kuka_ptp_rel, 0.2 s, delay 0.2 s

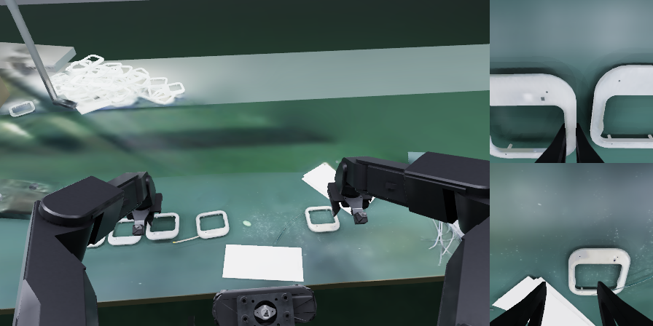R joints -82 35 112 -66 70 28 -59, 542 -285 82, 0 0 -100, 0 100 0, 49. L joints 74 -20 -116 37 -65 -14 58, 595 270 21, 1 1 -100, -2 100 1, 8. Camera -46 25 858, 72 -5 -69, -7 -100 -1

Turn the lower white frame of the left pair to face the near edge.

R: GRIP(49.6)
L: PTP_REL {A1 0.09, A2 -0.02, A3 -0.15, A4 0.32, A5 -0.22, A6 -0.38, A7 -0.15}
L: GRIP(0.0)
